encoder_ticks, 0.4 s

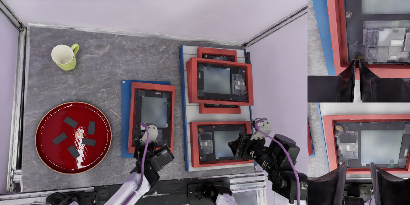R joints -8 68 76 -69 -4 -7, 241 -327 224, 49 1 -87, 1 -100 -1, 39. L joints -58 101 65 -38 -27 -50, 233 34 47, 52 2 -85, -5 -100 -6, 4. Camera 307 171 900, 13 -23 -96, -1 -97 23
1955,2818,2911,1260,2001,1973,39,1390,3200,2793,1620,1736,1478,4

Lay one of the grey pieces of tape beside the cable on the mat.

1955,2818,2911,1260,2001,1973,40,1487,3134,2854,1505,1820,1565,44
